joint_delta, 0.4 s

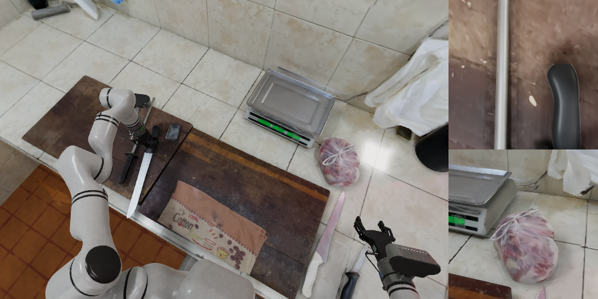R joints 8 112 -50 -114 -129 -85 152, 435 -318 175, 79 22 -57, 28 -96 2, 62. L joints -43 -72 90 31 122 87 -177, 372 497 52, 5 1 -100, 33 -94 0, 32. Camera 130 24 927, 38 20 -90, 47 -88 0

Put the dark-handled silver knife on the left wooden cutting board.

L499493502487503487509468
